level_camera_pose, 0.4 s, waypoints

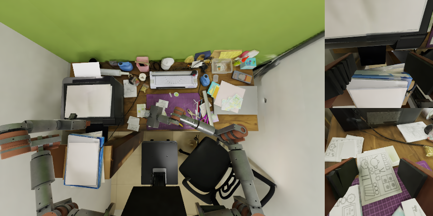R -123 820 34, -68 71 21, 24 -5 97, 61. L -467 625 -30, 1 100 0, 100 -1 -3, 72. Camera 897, 0 100 9, 100 0 0
R469705258432571521524495597061 L383656243501600500600499497072

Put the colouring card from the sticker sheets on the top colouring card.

R482713241433572518525499597057
